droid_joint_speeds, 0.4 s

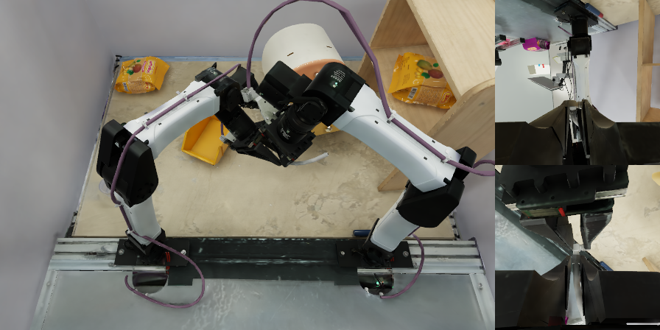R joints 57 95 111 -88 0 12, 163 -46 272, 16 26 -95, 71 -70 -7, 12. L joints -38 103 92 -74 51 -93, 177 -32 242, -44 -64 -62, 80 -60 5, 18. Camera -168 31 879, 46 1 -89, 1 -100 -1

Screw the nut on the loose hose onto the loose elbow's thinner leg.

[-0.18, -0.07, -0.12, 0.08, -0.23, 0.25, 1.00, 0.00, 0.00, 0.00, 0.00, 0.00, 0.00, 1.00]
